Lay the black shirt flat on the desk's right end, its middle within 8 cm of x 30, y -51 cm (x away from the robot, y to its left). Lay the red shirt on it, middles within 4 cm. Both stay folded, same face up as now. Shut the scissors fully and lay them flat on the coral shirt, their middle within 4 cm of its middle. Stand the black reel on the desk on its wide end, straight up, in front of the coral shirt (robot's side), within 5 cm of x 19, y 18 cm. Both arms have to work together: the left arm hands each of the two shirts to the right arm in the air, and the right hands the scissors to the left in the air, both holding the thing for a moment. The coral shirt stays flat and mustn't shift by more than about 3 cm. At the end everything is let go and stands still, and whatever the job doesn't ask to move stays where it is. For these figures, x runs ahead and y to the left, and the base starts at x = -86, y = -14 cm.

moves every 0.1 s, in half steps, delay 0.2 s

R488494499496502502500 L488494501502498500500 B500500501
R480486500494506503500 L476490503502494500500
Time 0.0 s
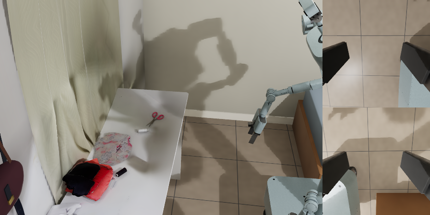C535 R639884718475597501513502599088e738770713 L633883514474597501513502599088e727763499 E500542

R460474498489512505500 L452480505506490501500
R441464498483516510500 L434472507508486503500
R417452497479522512500 L409460510510480503500
R403442495475526515500 L393454514514478502500
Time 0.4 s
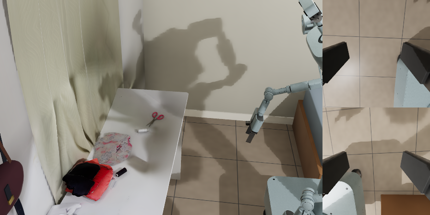C535 R629878716470595493522514597088e733772713 L622879516474596504505497600088e720767500 E500542

R388432490470528517500 L377446516517476504500
R388428486468528518500 L375446516517474504500
R391418476468530520500 L373438518517472506500
R399414465468532520500 L377434520517472506500
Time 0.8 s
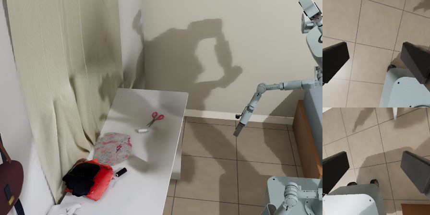C535 R609866714458589482535534587088e726774711 L602870519471595510489487599088e709772502 E500542

R414408451468532518483 L382426521519470506500
R423404442468530518483 L386420523521468504500
R432402433468528518493 L394412526521466504467
R442402428468530518500 L400404527521466506467
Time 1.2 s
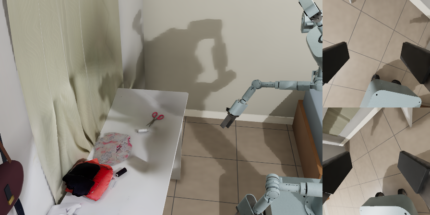C535 R587844701440575473547561564073e720776700 L575853524465592516465471589080e691777511 E500542

R451400423468528518500 L411398530523466507483
R459400418470528517500 L417394531523464506500
R463402418470528515500 L425388533525462505500
R462402416470526515500e514476428 L429384534525462505500e445498528
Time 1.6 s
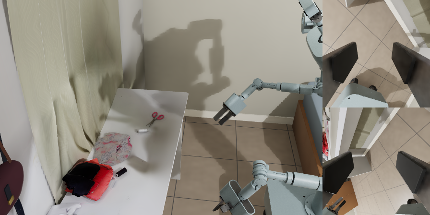C535 R576822684425559471548579537072e719773683 L558832531456588521445456571056e678779520 E500542

R463404418470526515500e518476442 L437388531523464506500e447498514
R467406417472526515500 L441392529521468506500
R472418429475522513500 L451406526519470504500
R475428436477520511500e509478457 L455416525517474504500e455494509
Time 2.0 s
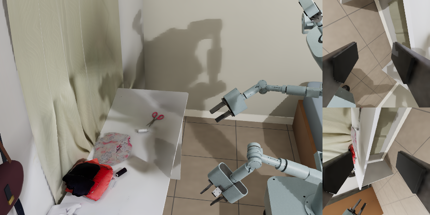C535 R567802666414544476543590510072e721768669 L545810536448583522431444546056e667778527 E500542

R479444452481516510500e510490485 L464434520515478504500e464498482
R485454459487510508500 L473446511510484503500
R491472477490508503500 L483464508506490501500
R494482485492506503500e505504511 L487476506504492502500e483500472
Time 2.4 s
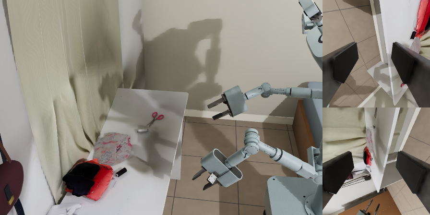C535 R563791658409536480538593496072e722764661 L539798540443579522427439531056e660777529 E500542

R500494496e507514525 L494490503e492504465
L500498496
R503502506
R503502506
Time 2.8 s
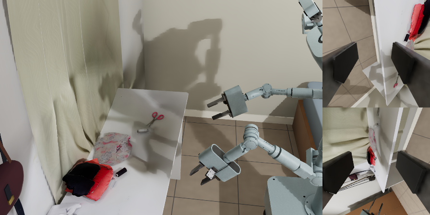C535 R562788655408534481536593492072e722764660 L537794541442578521426438526056e658777527 E500542

R500502504
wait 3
B505500500
B510500500
B515500500
B518501499
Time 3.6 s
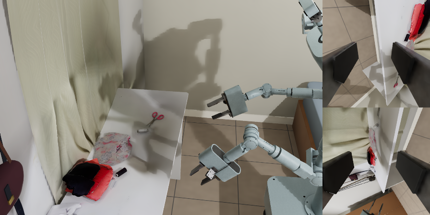C535 R561788655408534481536593492072e721764661 L536794541442578521426438526056e656777527 E500542

B519501499
B520501499
B520501499
B520501500
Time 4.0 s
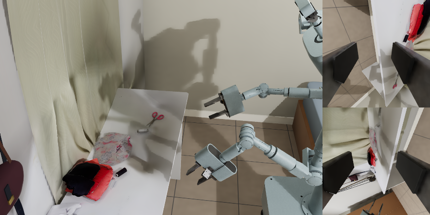C535 R557788656408534481536593492072e717764661 L532794541442578521426438526056e653777527 E500542

B520501500
B519501499
B519502499
B519502499
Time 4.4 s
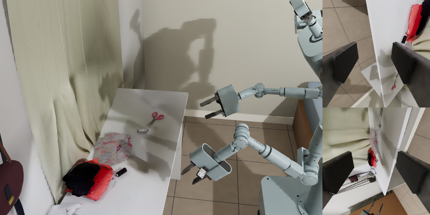C535 R552788656408534481536593492072e712764661 L526794542442578521426438526056e648777528 E500542

B519502499
B519501499
B519501499
B519501499
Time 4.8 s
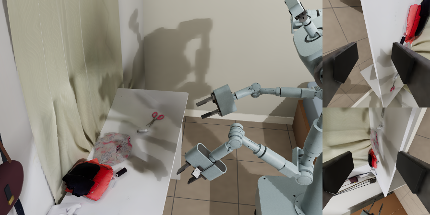C535 R547788657408534481536593492072e707764662 L521794543442578521426438527056e643777528 E500542

B520501499
B520502499
B520502499
B520502499
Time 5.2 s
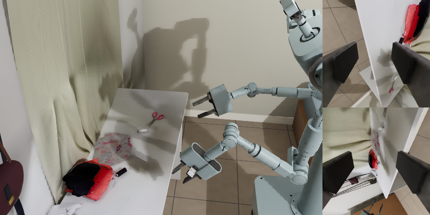C535 R542788657408534481536593492072e701764662 L516794543442578521426438527056e637777529 E500542

B519501499
B519501499
B519501499
B519501499
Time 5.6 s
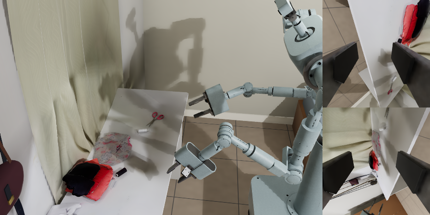C535 R537788658408534481536593492072e697764663 L511794544442578522426438527056e632777529 E500542

B519502499
B520502499
B520502499
B520501499
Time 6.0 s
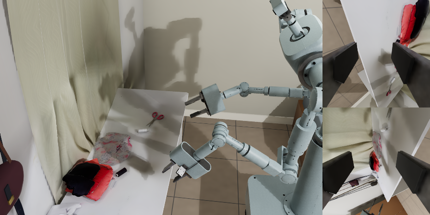C535 R532788659408534481536593492072e691764663 L505794545442578522426438527056e626777530 E500542

B520501499
B519501499
B519501499
B519501499
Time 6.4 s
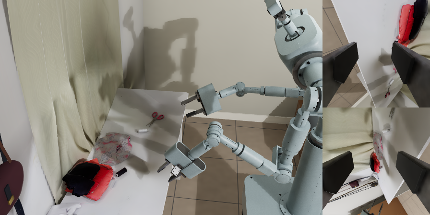C535 R527788659408534482536593492072e687764664 L501794545442578522426438527056e622777530 E500542

B519502499
B519502499
B519502499
B519502499
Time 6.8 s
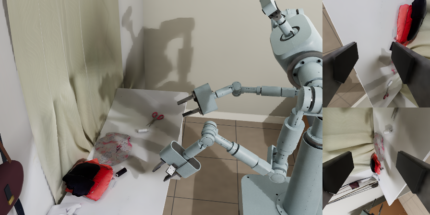C535 R522788660408534482536593492072e682764664 L496794546442578522426438527056e617777531 E500542

B520501499
B520501499
B520501499
B520501499
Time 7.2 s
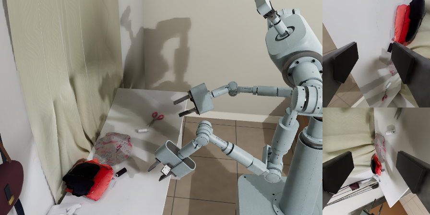C535 R517788661408534482536593492072e677764664 L491794547442578522426438527056e612777531 E500542

B519501499
B519501499
B519502499
B519502499
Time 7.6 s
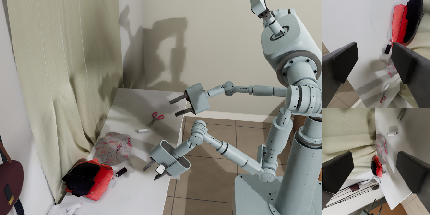C535 R512788662408534482536593492072e671764665 L485794548442578522426438527056e606777532 E500542

B519502499
B520502499
B520501499
B520501499
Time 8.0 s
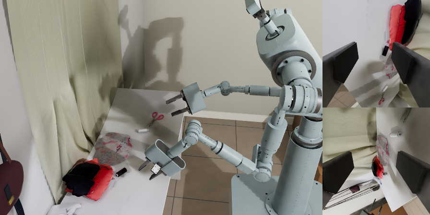C535 R507788662408534482536593492072e667764665 L480794548442578522426438527056e601777532 E500542

B519501499
B519501499
B519501499
B519501499
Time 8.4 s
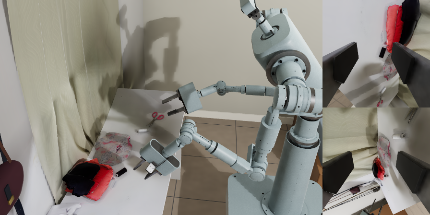C535 R502788663408534482536593492072e662764666 L475794549442578522426438527056e596777533 E500542

B520502499
B520502499
B520502499
B519501499
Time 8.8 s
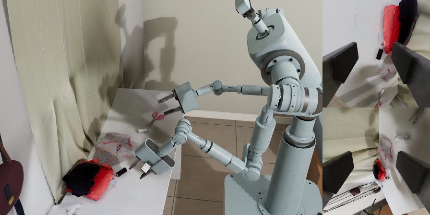C535 R497788664408534482536593492072e657764666 L470794550442578522427438528056e591777534 E500542

B519501499
B519501499
B519501499
B520501499
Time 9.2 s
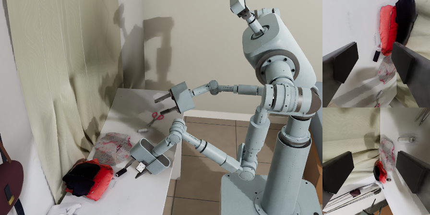C535 R492788664408534482536593492072e652764667 L465794550442578522427438528056e586777534 E500542

B520501499
B519501499
B519502499
B519502499
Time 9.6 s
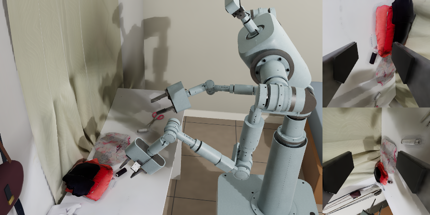C535 R487788665408534483536593491072e647764667 L460794551442578522427438528056e581777535 E500542

B519502499
B520501499
B520501499
B520501499
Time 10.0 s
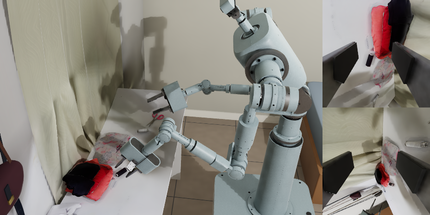C535 R483788666408534483536593491072e642764668 L455794552442578522427438528056e576777535 E500542

B519501499
B519501499
B519501499
B519501499
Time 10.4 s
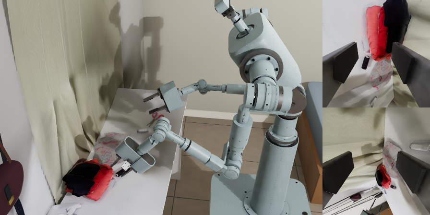C535 R477788667408534483536593491072e637764668 L449794553442578523427438528056e570777536 E500542

B519501499
B519502499
B520502499
B520502499
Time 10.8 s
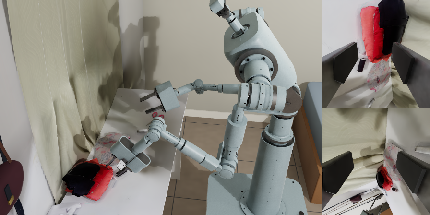C535 R473788667408534483536593491072e632764669 L445794554442578523427438528056e565777537 E500542

B520501499
B520501499
B514501499
B509501499
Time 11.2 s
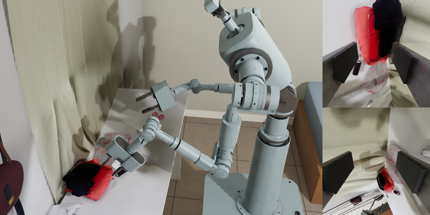C535 R467788668408534483536593491072e627764669 L439794554442578523427438528056e560777537 E500542

hold
hold
hold
hold
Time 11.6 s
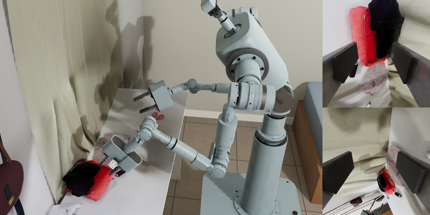C535 R466788668408534483536593491072e625764670 L437794555442578523427438528056e558777538 E500545

E500618
E500618
E500576
E500521
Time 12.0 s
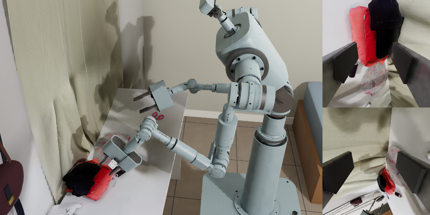C535 R465788668408534483536593491072e625764670 L437794555442578523427438528056e558777538 E500557

hold
hold
L492508503
L483516508
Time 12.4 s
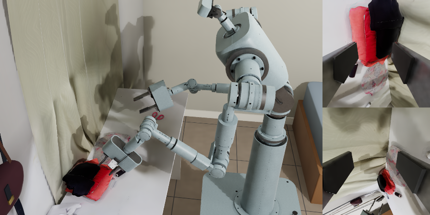C535 R465788668408534483536593491072e625764670 L437794555442578523427438528056e557777537 E500566

L468528517500500502500e488500473
L457538522e485500468
L458544520500500502500
L458540518
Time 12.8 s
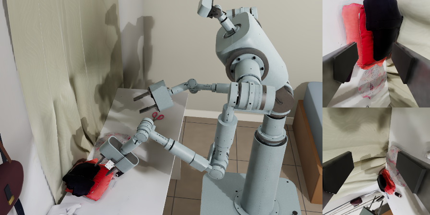C535 R465788668408534483536593491072e625764670 L431799557441577523428437528056e556777535 E500566

L464538515
L467534513500500502500e483498476
L479526509e488500469
L488520504
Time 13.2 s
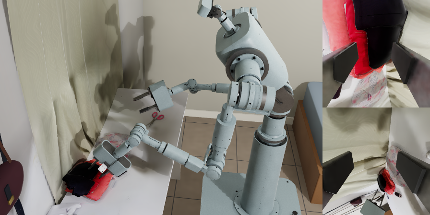C535 R466788668408534483536593491072e625764670 L422807562439576523429435527056e552776533 E500566

L494510503
hold
hold
hold
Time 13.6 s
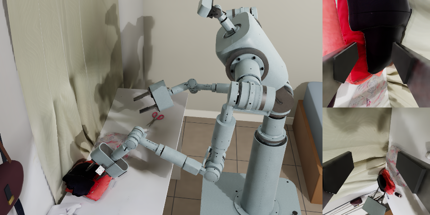C535 R466788668408534483536593491072e625764670 L421809562440576523429435528056e551776531 E500566

hold
hold
L500502500
L498504500
L498504502
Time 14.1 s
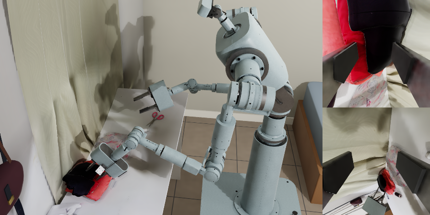C535 R466788668408534483536593491072e625764670 L421809562440576523429435528056e551776531 E500566

L500504502
L500504502e498500482
L500506502e497500478
L498506498
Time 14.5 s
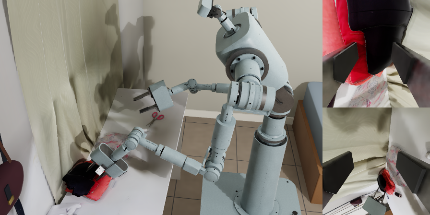C535 R466788669408534483536593491072e625764670 L421810563439576524429435527056e551776530 E500566

L498504500
L498504500
L498504500
L496504501
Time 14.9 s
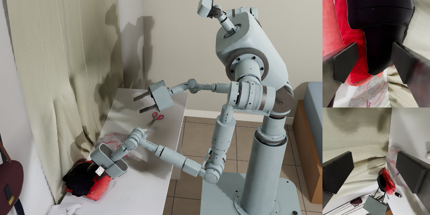C535 R466788669408534483536593491072e625764670 L420811563440576523429435527056e551776528 E500566

L500500500
L500500500
hold
hold
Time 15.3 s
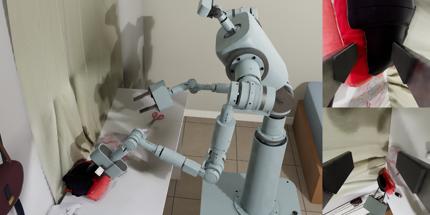C535 R466788669408534483536593491072e625764670 L420811563440576523429435527056e550776529 E500566

hold
hold
L500504500500500500460
L500506500500500500460
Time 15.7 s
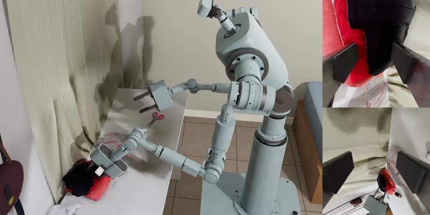C535 R466788669408534483536593491072e625764670 L420812563440576523429435527047e550776529 E500566

L500508500500500500461
Re505518536 L500508500500500500479
Re506522546 L500508500500500500487
L500508500500500500487
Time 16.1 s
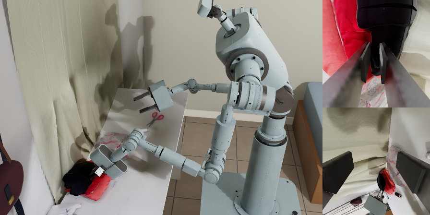C535 R466789668408535483537592490072e626764671 L420813563439576524429435527014e551776528 E500566

L500506500500500500487
Le498500488
L500500500503500508490e516504486
L500498498504500516490
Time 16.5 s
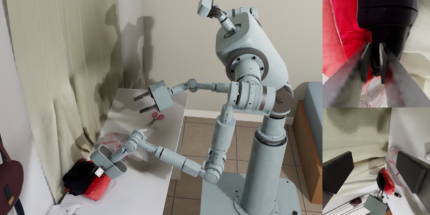C535 R466789669408535483536593491072e626766675 L419813563439576524429434527014e552777528 E500566

Re503516536 L504496499510500525490
Re502518540 L504492499513500535490
L508482497512500529490
L508470497509500523490
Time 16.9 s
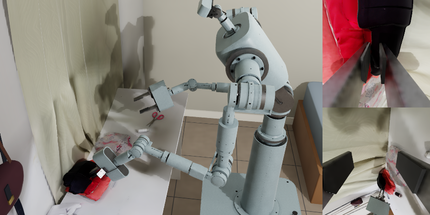C535 R466789669408535483536593492072e626768678 L419812564425559529445419521013e562778525 E500566

L502452498506500513490
Re500514532 L504450499
Re501514534 L501434504497500496490
L501428508495500491490
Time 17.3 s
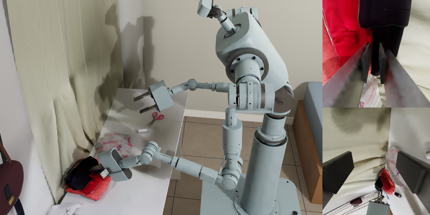C535 R466789668408535483537593490072e626769680 L420804563421553531451415518013e567779525 E500566

L505440536496498488490
L512456557496498488490
Re500510526 L524474584496498488490
Re500510528 L529484597496496488490
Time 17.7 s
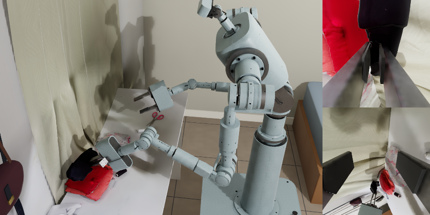C535 R466789668408535483536593491072e626770683 L423793569426561528442421521012e561778531 E500566

R496500488502500502500 L533490607498496486490e477490556
R492500475501500504500 L531492607496494486490e467488539
R486500454501500508500 L530490603494496487490
R477502439504500512500 L533490606496498484490
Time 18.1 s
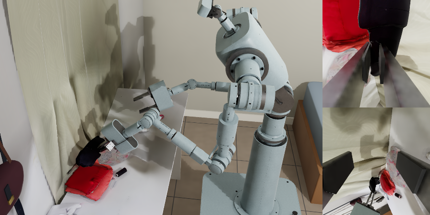C535 R464789665407532484534594492072e625770683 L430791591432570522433429520011e556775547 E500566

R473502423502500514500e479498483 L531488607496496486490e463478556
R472500415502500514500 L531490605496496486490e456476544
R475500425502500512500 L530492599494496487490
R479500438501500510500 L530488597496496488490
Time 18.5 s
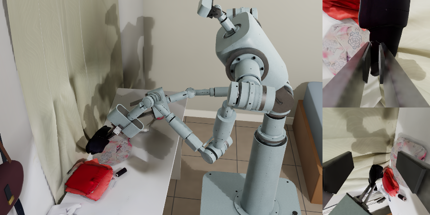C535 R459789652404524486526596494072e622769679 L436790611439577518425437520011e550771558 E500566

R486500459501498506500 L526490583497498490490e461472536
R492500473501498504500 L519492568497498490490e447476509
R496498486 L510492543
R499500494 L506494527500500498490
